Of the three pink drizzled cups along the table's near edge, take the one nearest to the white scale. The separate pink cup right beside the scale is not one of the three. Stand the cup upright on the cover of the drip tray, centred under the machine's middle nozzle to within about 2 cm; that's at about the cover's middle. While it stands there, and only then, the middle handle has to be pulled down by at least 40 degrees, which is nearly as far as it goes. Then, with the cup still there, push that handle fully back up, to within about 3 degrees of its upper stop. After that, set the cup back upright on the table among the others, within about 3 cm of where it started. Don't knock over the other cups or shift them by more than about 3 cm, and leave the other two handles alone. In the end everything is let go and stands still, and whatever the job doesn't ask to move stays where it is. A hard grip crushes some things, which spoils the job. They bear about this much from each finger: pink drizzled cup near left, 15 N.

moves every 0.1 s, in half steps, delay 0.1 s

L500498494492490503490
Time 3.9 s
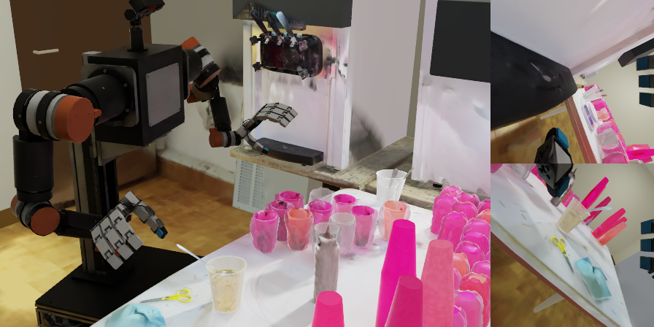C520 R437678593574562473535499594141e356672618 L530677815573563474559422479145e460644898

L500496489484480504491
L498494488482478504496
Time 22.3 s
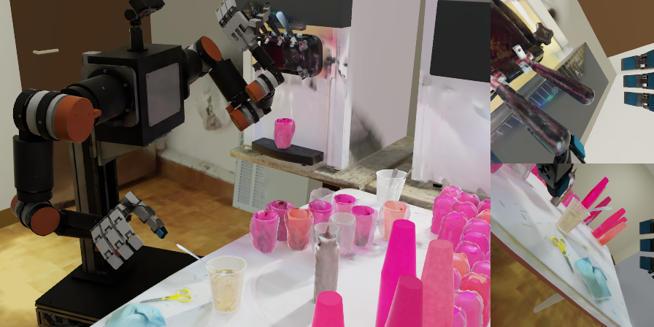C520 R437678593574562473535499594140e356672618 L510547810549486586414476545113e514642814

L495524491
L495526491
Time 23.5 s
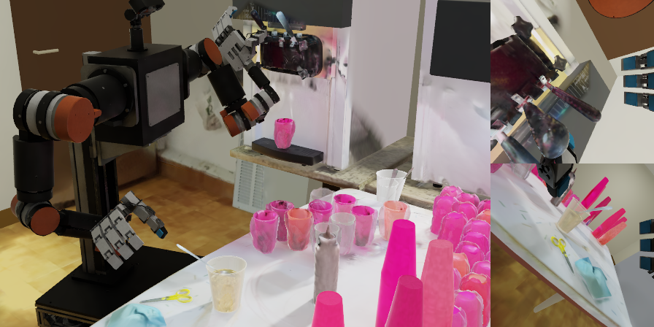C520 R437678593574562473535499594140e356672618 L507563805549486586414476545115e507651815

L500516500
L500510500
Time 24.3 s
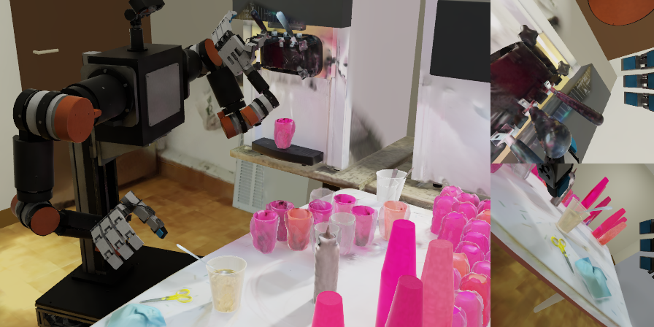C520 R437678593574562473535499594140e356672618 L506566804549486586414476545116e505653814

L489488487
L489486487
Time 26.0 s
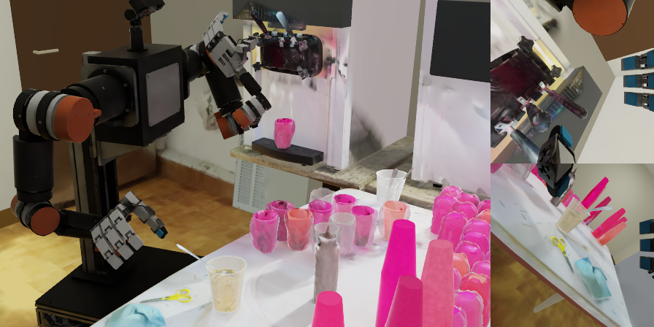C520 R437678593574562473535499594140e356672618 L499567796549486586414476545115e502653807

L492524490
L493524492
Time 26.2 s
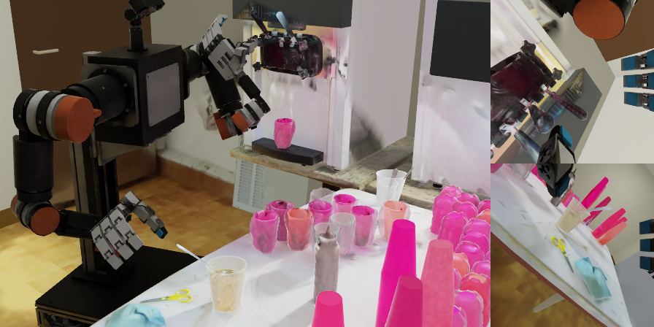C520 R437678593574562473535499594140e356672618 L498570794549486586414476545115e501654806

L495524493
L499524498
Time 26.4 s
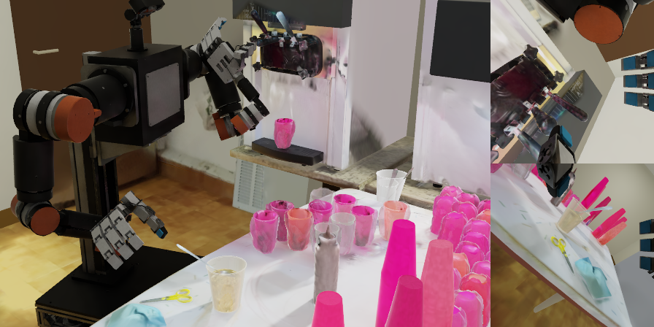C520 R437678593574562473535499594140e356672618 L497573793549486586414476545115e500655807

L503526503
L504526505
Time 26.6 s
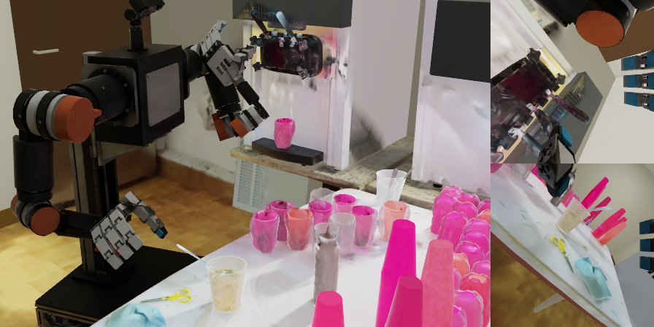C520 R437678593574562473535499594140e356672618 L497576794549486586414476545115e499656807

L506524506
L510520511e488512509
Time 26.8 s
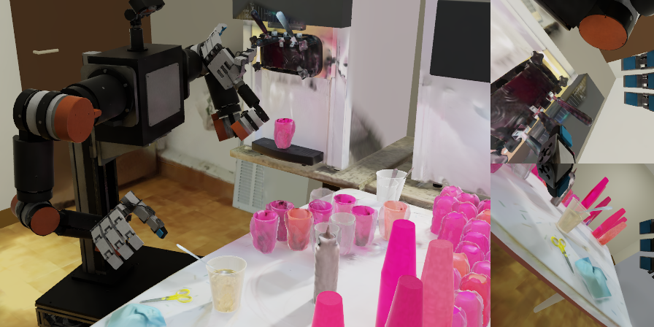C520 R437678593574562473535499594140e356672618 L498579795549486586414476545115e498657809

L512516515e489512510
L515512518
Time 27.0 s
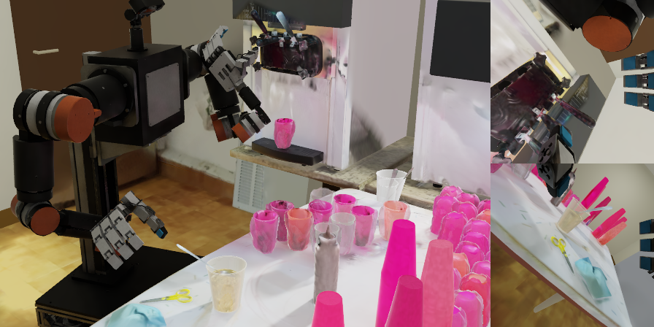C520 R437678593574562473535499594140e356672618 L499580796549486586414476545115e498658809

L515508518
L511494513
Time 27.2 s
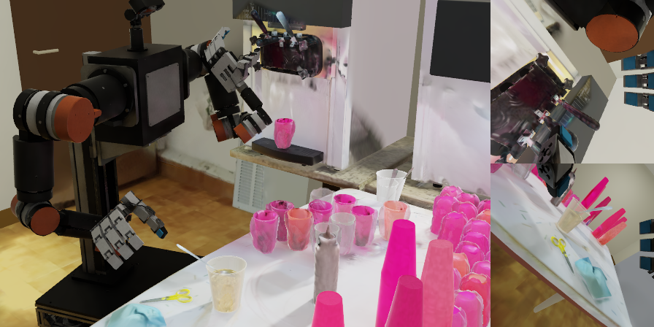C520 R437678593574562473535499594140e356672618 L501582798549486586414476545115e498658811

L508482510
L507478508
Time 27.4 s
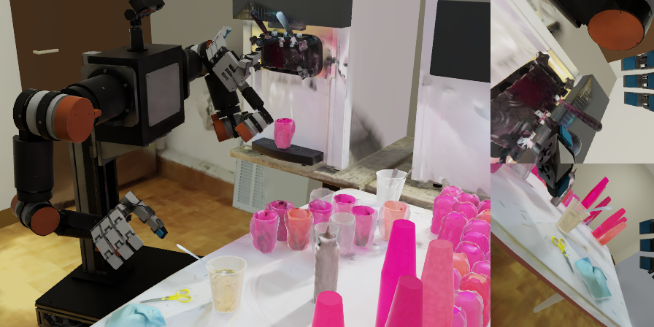C520 R437678593574562473535499594140e356672618 L502580799549486586414476545115e499658812

L506476506
L504474505
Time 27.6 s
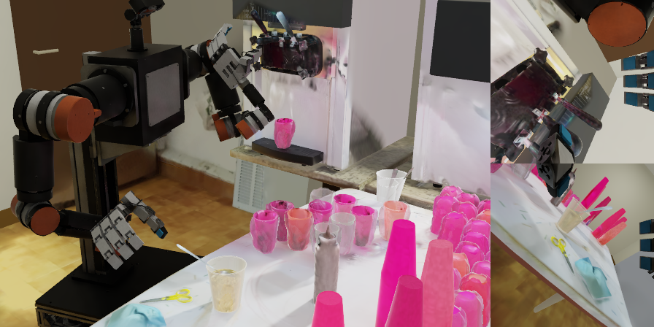C520 R437678593574562473535499594140e356672618 L503578800549486586414476545115e500657812

L504474505
L504476505
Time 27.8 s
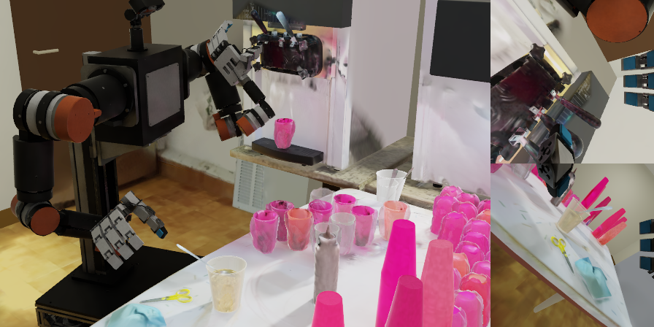C520 R437678593574562473535499594140e356672618 L503575800549486586414476545115e501656812

L502474506
L505474507
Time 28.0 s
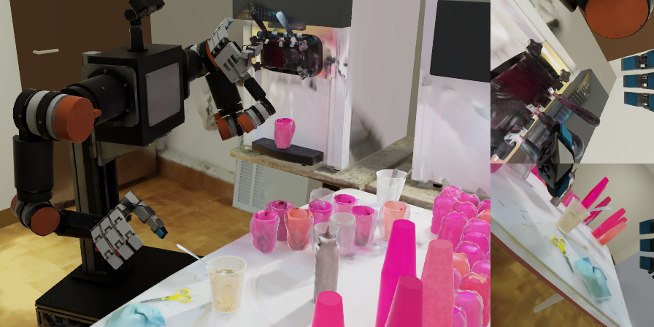C520 R437678593574562473535499594140e356672618 L503572801549486586414476545115e502655812

L507476508
L505476509
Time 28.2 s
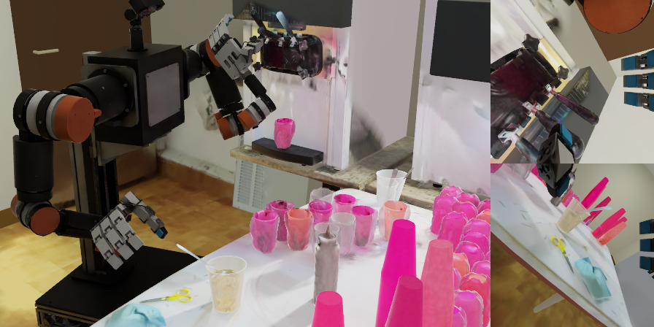C520 R437678593574562473535499594140e356672618 L504569802549486586414476545115e503654812

L505476509
L508476510
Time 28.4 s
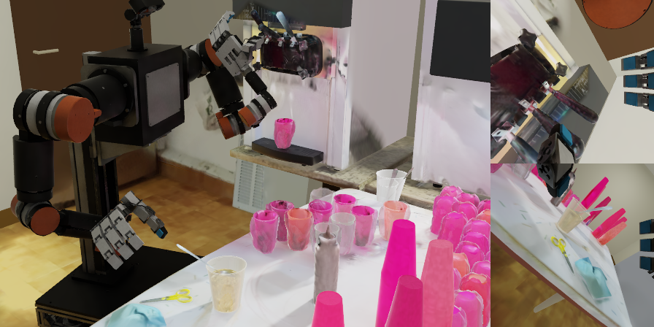C520 R437678593574562473535499594140e356672618 L505566803549486586414476545115e504653812

L508476510
L508478510
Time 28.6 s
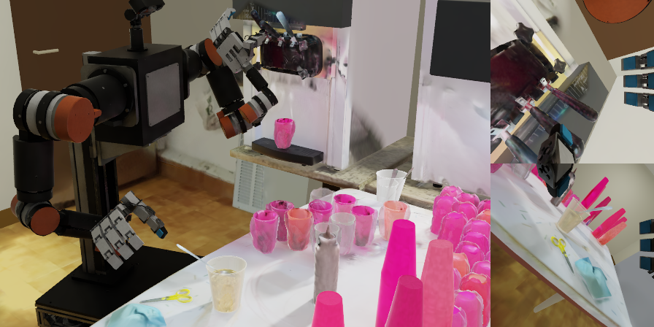C520 R437678593574562473535499594140e356672618 L506564804549486586414476545114e505652812

L509478512
L508482510
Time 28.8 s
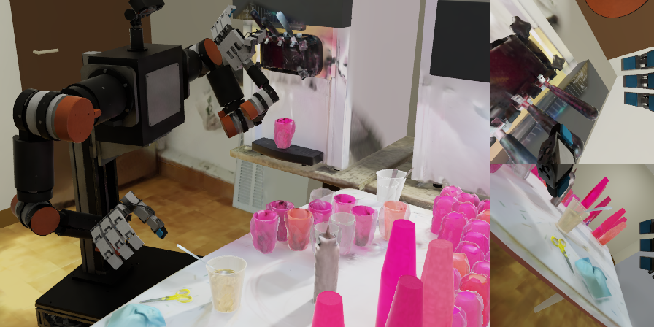C520 R437678593574562473535499594140e356672618 L507561805549486586414476545114e506651812

L506488506
L505490507
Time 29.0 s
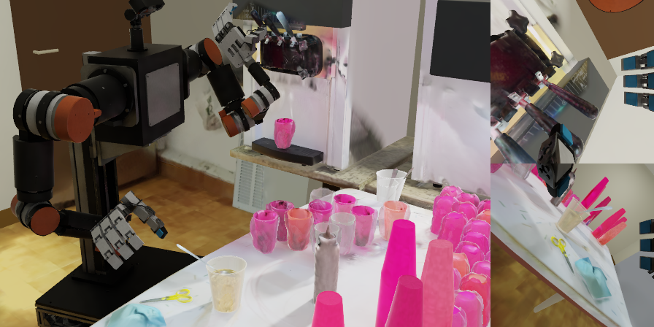C520 R437678593574562473535499594140e356672618 L507560806549486586414476545114e507650812

L504492505
L503494503
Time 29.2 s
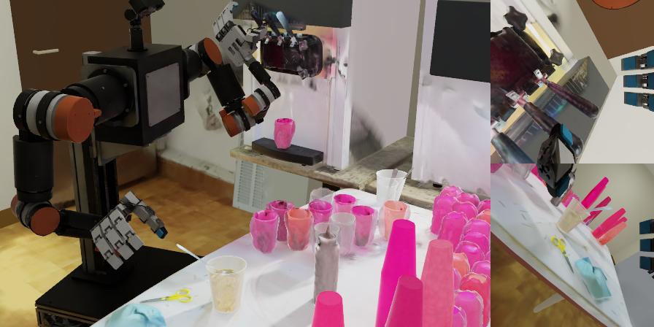C520 R437678593574562473535499594140e356672618 L508559806549486586414476545114e507650812

L503494503
L503496503e510492509
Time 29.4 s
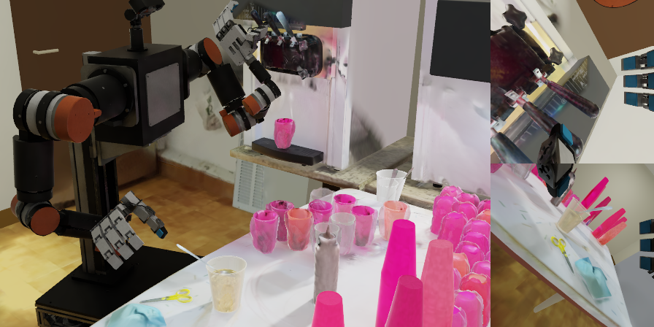C520 R437678593574562473535499594140e356672618 L508558807549486586414476545114e508649813

L501496504e510494509
hold
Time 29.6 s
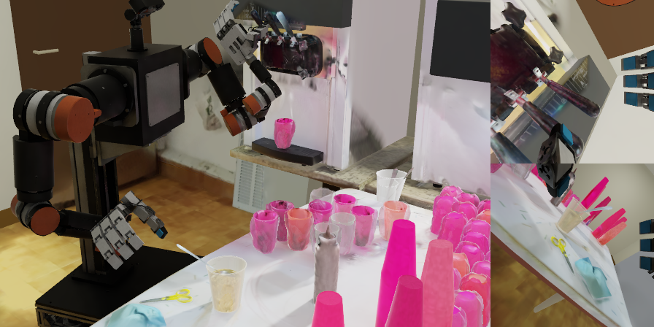C520 R437678593574562473535499594140e356672618 L509557807549486586414476545114e509648814

hold
hold
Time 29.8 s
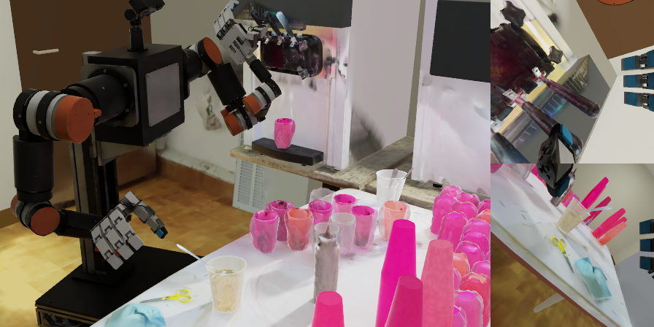C520 R437678593574562473535499594140e356672618 L509557807549486586414476545115e509649814

hold
L505516490501502502500e493508498
L513556466504502511500e472530493
L518606438506504523500e441554485
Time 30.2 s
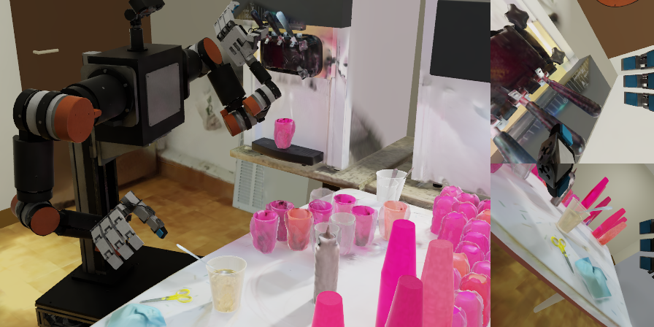C520 R437678593574562473535499594140e356672618 L509561805550487586415474545114e507650813

L510648422510508533500e416570479
L490670421509512537500e395572480
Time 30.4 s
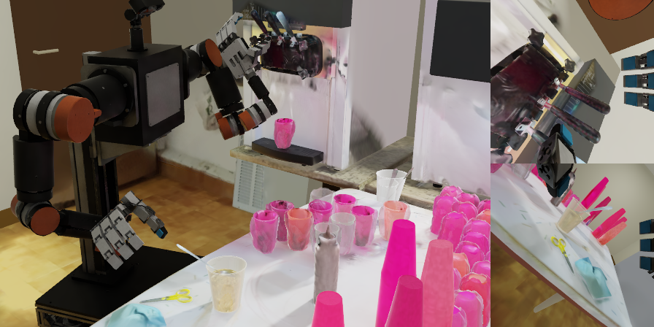C520 R437678593574562473535499594140e356672618 L511574798553490584419464546114e500657811

L470678428508514540500e384566478
L449666440507512538500e382554481
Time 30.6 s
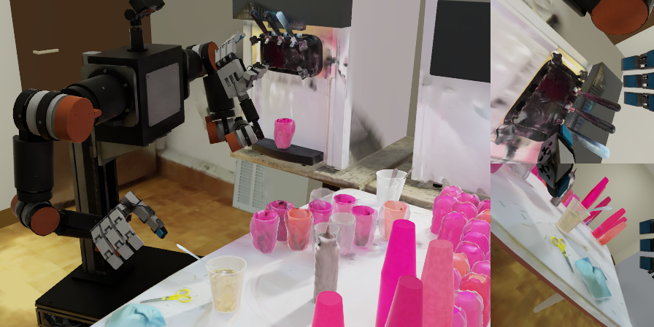C520 R437678593574562473535499594140e356672618 L509594789558495582427452549114e488664809

L439642456505512532500e392538484
L447604472503510526500e415524488
